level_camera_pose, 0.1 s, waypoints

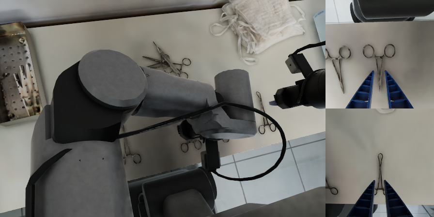R 465 626 153, -4 100 7, 97 2 24, 18. L 211 677 67, 1 99 -10, -98 -1 -21, 21. Camera 703, 18 97 19, 98 -18 0
R616657288496600507597502524018 L553669267501599490402499479021

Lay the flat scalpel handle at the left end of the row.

R616657288496600506597502524019 L546660287503600505407505463022
